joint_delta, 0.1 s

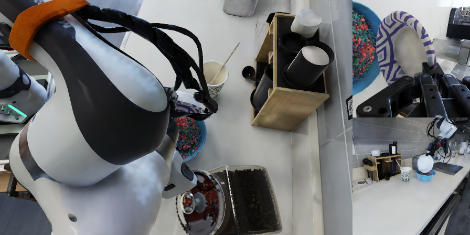R joints -34 18 -10 -104 51 86 -45, 515 -210 212, 25 80 -54, 13 53 84, 11. Camera 512 -469 651, 2 45 -90, 100 -7 -1

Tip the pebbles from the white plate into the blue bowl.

R499522501524499477509489
